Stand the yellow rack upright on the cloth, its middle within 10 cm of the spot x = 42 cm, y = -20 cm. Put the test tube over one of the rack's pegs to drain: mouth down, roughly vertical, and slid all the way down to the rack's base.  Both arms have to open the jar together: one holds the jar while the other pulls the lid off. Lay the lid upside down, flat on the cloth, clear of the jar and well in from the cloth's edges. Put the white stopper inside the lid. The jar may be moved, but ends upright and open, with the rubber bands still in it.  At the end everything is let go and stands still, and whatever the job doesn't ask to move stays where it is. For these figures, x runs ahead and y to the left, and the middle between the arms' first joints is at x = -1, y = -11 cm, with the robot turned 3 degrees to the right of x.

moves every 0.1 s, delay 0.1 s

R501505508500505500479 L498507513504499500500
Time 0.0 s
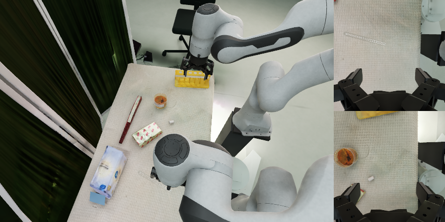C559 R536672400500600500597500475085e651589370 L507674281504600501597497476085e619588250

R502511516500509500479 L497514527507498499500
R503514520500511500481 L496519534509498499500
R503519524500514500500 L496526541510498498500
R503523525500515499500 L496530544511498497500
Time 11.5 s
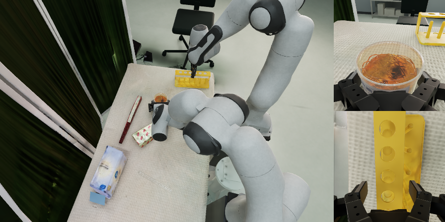C559 R545734464500600500494500400064e595587403 L493744418500539592600499501085e539624313

R503499497 L500497498
R503500497 L501497499
R503500497 L501497499
R502500498 L501497499
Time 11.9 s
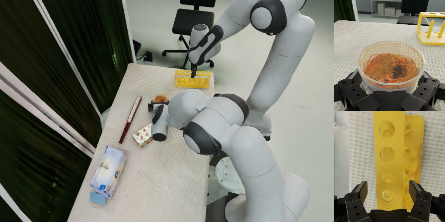C559 R545733464500600500493500400064e595587403 L493744417500539592600499501085e539624313

L501497499
L501497499
L501497499
L501497498
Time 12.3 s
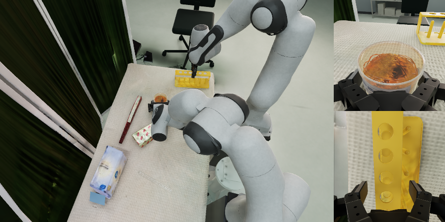C559 R546733464500600500493500400064e595587402 L493744417500539592600499501085e539624313

L502498498
L502499498
L502500498
L502500498
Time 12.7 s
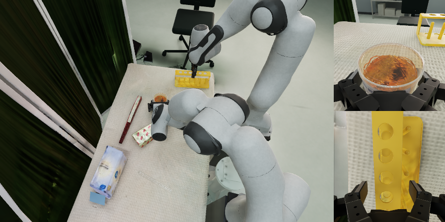C559 R546733464500600500493500400064e595587402 L493743418499539592600499501085e539624313

L502501498
L502500498
L501500499
hold
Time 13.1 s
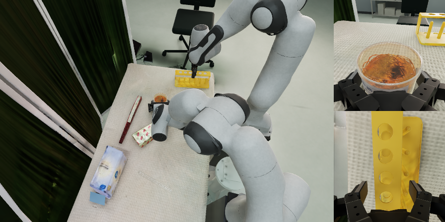C559 R546733464500600500493500400064e595587402 L493743417500540592600499501085e539623313

hold
hold
R499500501500500500460 L500500501500501501460
R499500501500500500460 L500500501500501501460
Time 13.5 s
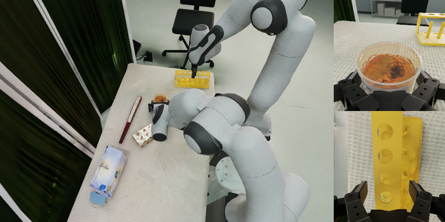C559 R546733464500600500493500400063e595587402 L493743417500540592600499501084e539623313

R499500501500500500460 L500500501500501501460
R499500501500500500460 L500501500500501501460
R500501501500500500462 L500501501500501501460
R500501501500500500462 L500501501500501501460
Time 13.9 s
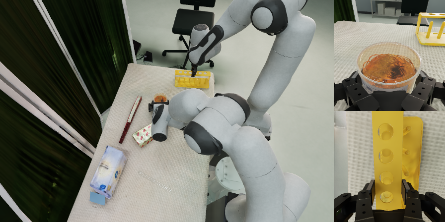C559 R546733464500600500493500400038e596587402 L493743417500540592600499501078e539623313

R499501501500500500462
hold
hold
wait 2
R499483499 L499483499
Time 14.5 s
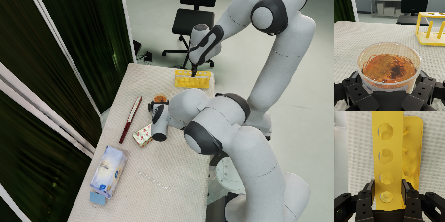C559 R546733464500600500493500400038e596587402 L493743417500540592600500500078e539623313

R498465496 L499466498
R494461483500497500490 L496456489501501499490
R491462469501495500490 L495451478502501498490
R489469458502493500490 L494453468502502497490
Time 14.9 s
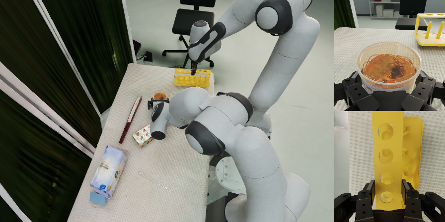C559 R544727463500600498495498400038e599585399 L492737417501538592600502498078e540620311

R490482449502493500490 L493459459502502497490
R492491446502493499490 L493465454503503496490
R493496446502494499490 L494470453504503496490
R497498460502496499490 L497478464503503496490
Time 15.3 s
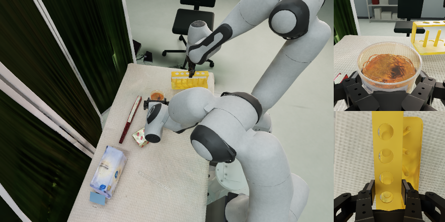C559 R539722450499600498504498400038e604583392 L488726408503537593600502495078e542611304

R497498461503496499490 L498479465503503496490
R495497461503496500490 L498477466504503496490
R493497456503495500490 L497473463504504496490
R494497464503496500490 L497477469503503496490
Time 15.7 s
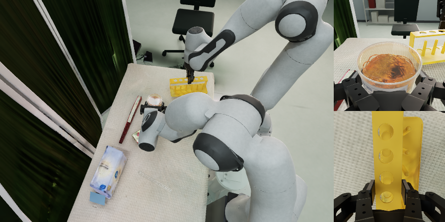C559 R536722438500600497511497401038e606582388 L486721398507535594600502491078e541606298

R494497462503496501490 L496475466503502496490
R493497460503496501490 L496474465504503497490
R491497455503495501490 L496472462504504497490
R493497464503497502490 L497477469503502497490
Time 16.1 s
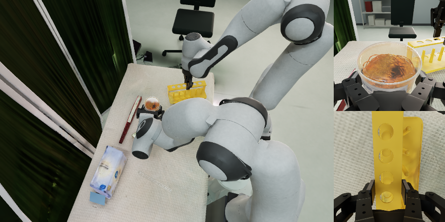C559 R532722427502600497518497402038e607581385 L483715389511532594599502488078e541603292

R493497462503497502490 L495476467503502496490
R493497461503497502490 L496475466504503496490
R490497455502496502490 L496472462504504496490
R493497463502498503490 L496477469503503497490
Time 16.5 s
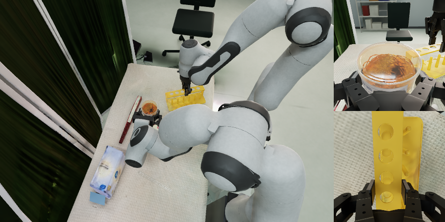C559 R529722416502600498525498403038e607581383 L481709379515529594599501484078e541600287

R492497462502497503490 L495476467503502497490
R492498460502497503490 L496475467503503497490
R490498455501496503490 L496472463504504496490
R492498463501498503490 L496477470503503496490
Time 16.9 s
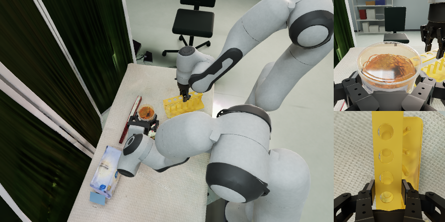C559 R526722405503600499532498405038e607581380 L478704370518527595598502480078e541598283

R491498462501498503490 L495476468503502497490
R490498461501498503490 L495476467503503497490
R487498456501497503490 L495473464504504497490
R489498464501498503490 L496477471503503497490
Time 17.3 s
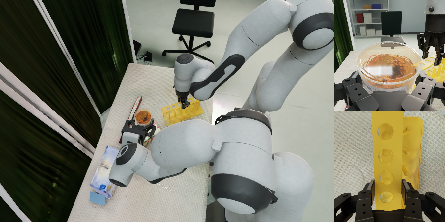C559 R523722393502600499538498407038e607581379 L475698360522524595597502477078e541597278

R486498462501497503490 L494479474502502497490
R485499461500497502490 L494481478502502497490
R483500456500496502490 L495480478502503497490
R485502464 L495483483502502497490
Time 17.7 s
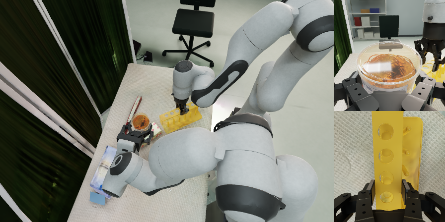C559 R520721383501600500544500410038e607581377 L474694352524521595597501475078e542596275

R485504461500498501490 L496487489
R484506458499498500490 L497491495
R482508453499496500490 L499493499
R485508462 L500494500
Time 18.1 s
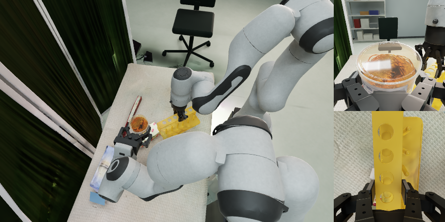C559 R517720372499600500549501413038e606582375 L473691349525520595597501474078e541595273

R485512461500497499490 L500494500
R485514463500497499490 L499495499
R484516464501497499490 L499496499
R486515472 L499497499
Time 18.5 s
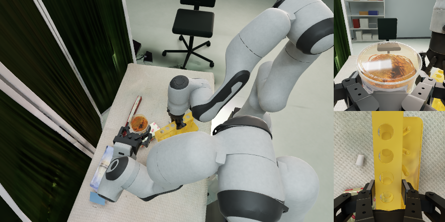C559 R513721361500600499554500416038e601582375 L473691349526520594596500473078e541595273

R489519480
R491522487
R493521492500501501490
R493521493
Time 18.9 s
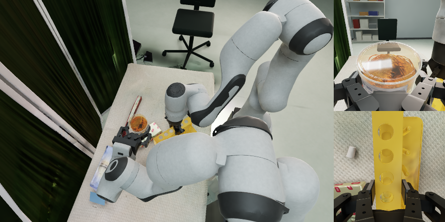C559 R512724355501600500556499417038e596584375 L472690348526519595596499473078e541595273

R493520495
R494519496
R494516497
R494515497
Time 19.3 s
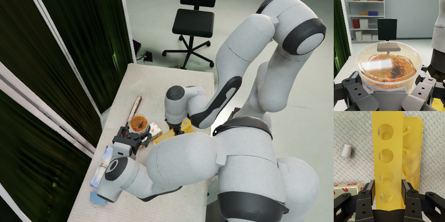C559 R512727354501600499557498418038e592585376 L472690349526519595596499473078e541595273

R493515498
R493516499
R493517499
R494515498
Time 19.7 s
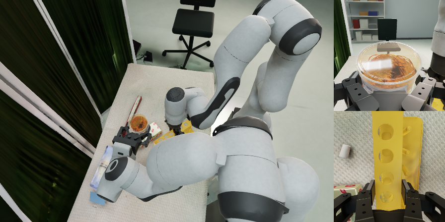C559 R512730354501600499557499418038e590585376 L472690349526519595596499473078e541595273

R494512497
R494510497
R493508497
R493507497
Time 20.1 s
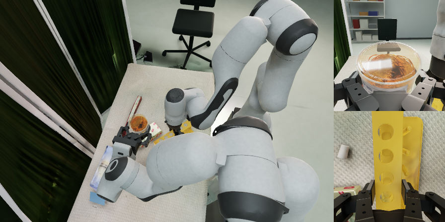C559 R512731354502600499556498417038e588586377 L472690349526519595596499473078e541595273

R494507498
R495507497
R497506498
R498504498
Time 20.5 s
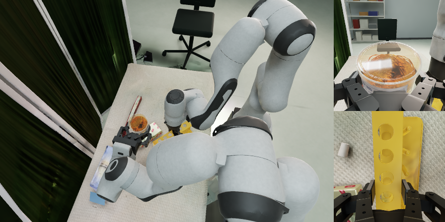C559 R510732354500600500556500417038e587586377 L472690349526519595596499473078e541595273

hold
hold
hold
hold
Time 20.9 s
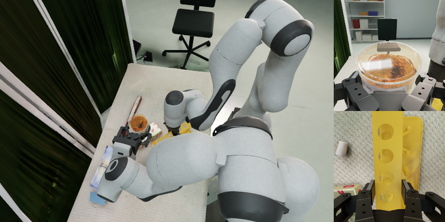C559 R510733354500600499555500416038e585587377 L472690349526519595596499473078e541595273

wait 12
R501499501501500500526
R501499501501500500526
R501499501500500500526
R501499501500500500518
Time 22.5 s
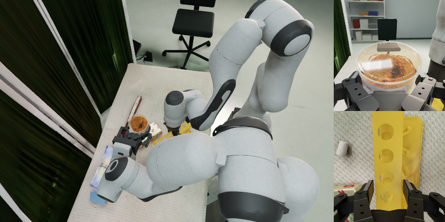C559 R510733354500600500555500417052e585587377 L472690348526519595596499473078e541595273

R501499501500500500506
hold
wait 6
R501480501
R500460501499500500500
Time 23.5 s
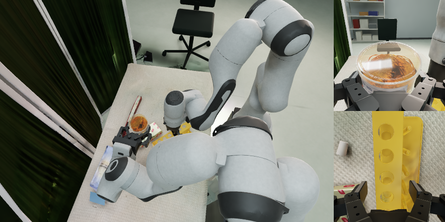C559 R510733354500600500555500417064e587587377 L472690348526519595596499473078e541595273

R495451503493497504521
R489448504487492509521
R487456507483490512519
R488467510482489514506
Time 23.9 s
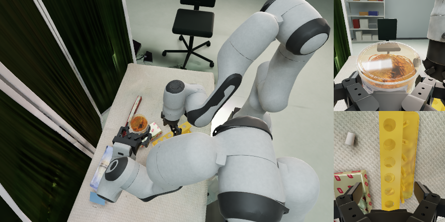C559 R506720353494599490557496418082e596584375 L472690348526519595596499473078e541595273

R487476512482489514500
R485481511482489515500
R483482509481489515500
R483481506480489515500
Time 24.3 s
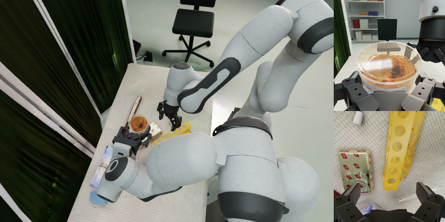C559 R501711357480593470566490425085e603582375 L472690348526519595596499473078e541595273

R482478501479488515500
R479475499478488515500
R477473499478488516500
R476474500478488516500
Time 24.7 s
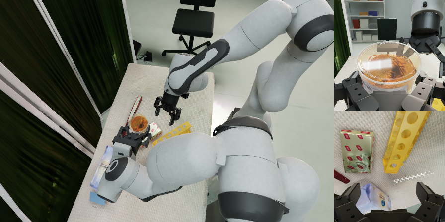C559 R497706360471581450575486435085e604582378 L472690348526519595596499473078e541595273

R475475502478489516500
R474478504477489516500
R472481505477489516500
R470484506477489516500
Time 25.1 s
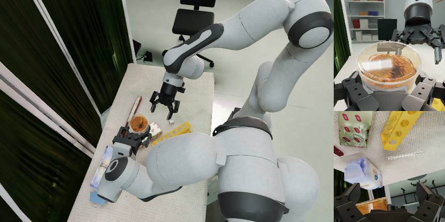C559 R493696360466563430584486447085e603582381 L472690348526519595596499473078e541595273

R467487507477489516500
R466488507477490516500
R465487508477490516500
R465487508477490517500
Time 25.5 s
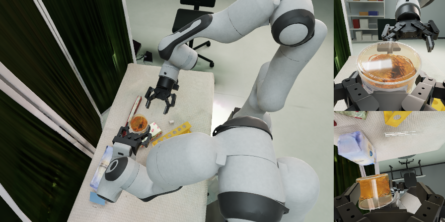C559 R488688362467541415591489459085e595584386 L472690348526519595596499473078e541595273

R464486506477490517500
R463485503477490517500
R466493492482493513500
R470500484487495509500
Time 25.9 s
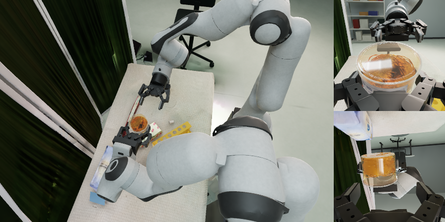C559 R481681363471518406595496470085e584589392 L472690348526519595596499473078e541595273

R476505478492497506500
R481504478494498505500
R485503480496499504500
R486503484497500503500
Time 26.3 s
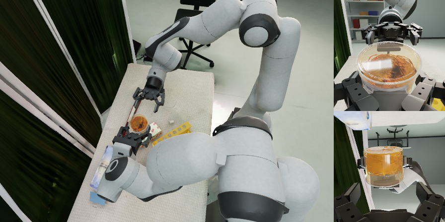C559 R477681358474510404596498473085e578592394 L472690348526519595596499473078e541595273

R486505487497500503500
R486506489498501503500
R485507489498501503500
R485508489498501503500
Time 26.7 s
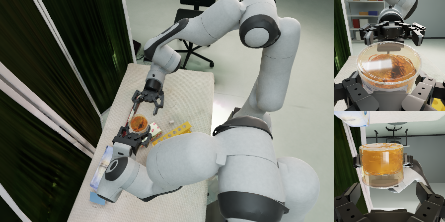C559 R476680354475509404597498474085e577592393 L472690348526519595596499473078e541595273

R485509489498501502500
R486510491
R486510494
R487509496499502502500
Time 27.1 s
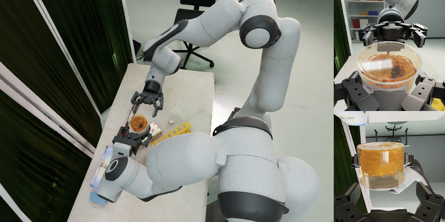C559 R476680352475509404597498475085e577592392 L472690348526519595596499473078e541595273

R487509498499502502500
R487509498499502502500
R488508497498501502500
R489508497
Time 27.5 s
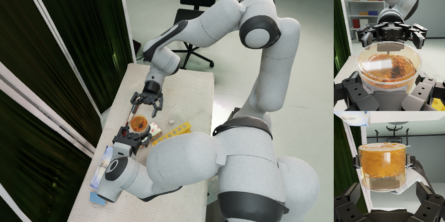C559 R475680352474508404596499474085e576593392 L472690348526519595596499473078e541595273

R492507498
R495504500
R498501501
R500497502
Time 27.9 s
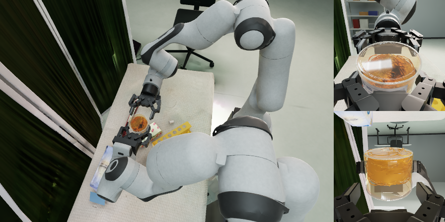C559 R472683351474507404596499474085e573595393 L472690348526519595596499473078e541595273

R502495501
R502495501
R503496501
R504496501
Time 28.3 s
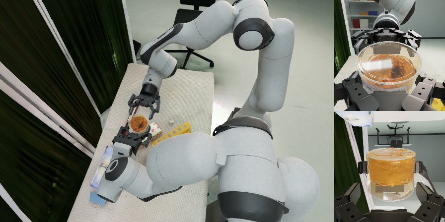C559 R472683351474507404596500474085e573595393 L472690348526519595596499473078e541595273

R504496501
R504496501
R504496501
R504497500
R503498500
R503499499
R503500499
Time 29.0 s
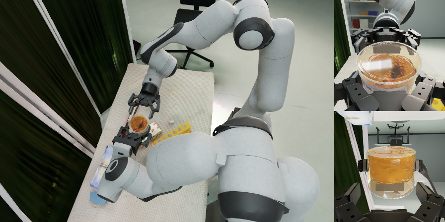C559 R472682351474506404596500474085e573595393 L472690348526519595596499473078e541595273

R503500499
R503500499
hold
hold
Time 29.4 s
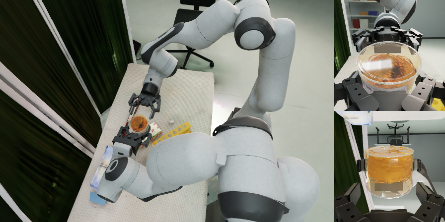C559 R472682351474506404596500474085e573595393 L472690348526519595596499473078e541595273

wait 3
R498501496
R496502491
R495502488
R494503487
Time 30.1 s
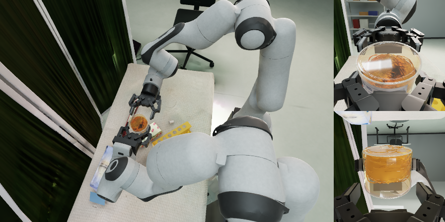C559 R473681350474506404597500474085e574594393 L472690348526519595596499473078e541595273

R493503488
R492504489
R491505489
R491505489
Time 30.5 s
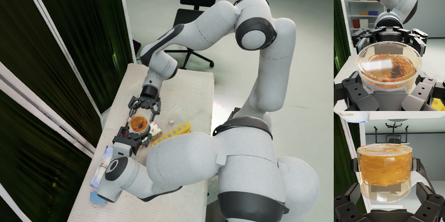C559 R473681347475506403597500475085e574594392 L472690348526519595596499473078e542595273

R492505490
R493505492
R494505494
R494505495
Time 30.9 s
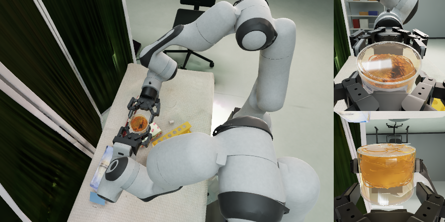C559 R472681345475506403597500475085e573594392 L473690348526519595596499473078e542595273

R495505495
R495505496
R496504498
R497503500
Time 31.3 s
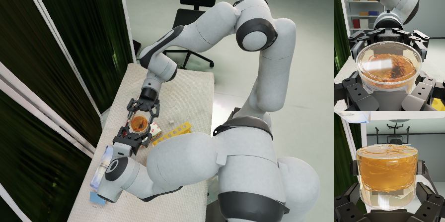C559 R471682344474507404597500474085e573594391 L473690348526519595596499473078e542595273

R498503502
R498502503
R498502503
R498502502
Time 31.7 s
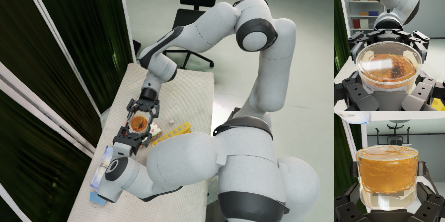C559 R471682344474507404596499473085e573594391 L473690348526519595596499474078e542595273

R499501500
hold
hold
hold
